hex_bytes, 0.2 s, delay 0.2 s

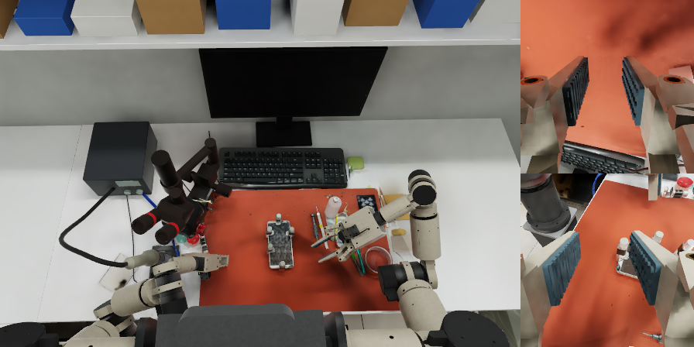R 176 1005 273, -73 62 -29, -36 0 93, 36. L -109 1149 291, 33 90 30, -94 29 17, 25. Camera 1190, 1 89 46, 100 -1 0

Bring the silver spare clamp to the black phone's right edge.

8008008008008008008AA80184D7E87C380C741A8C
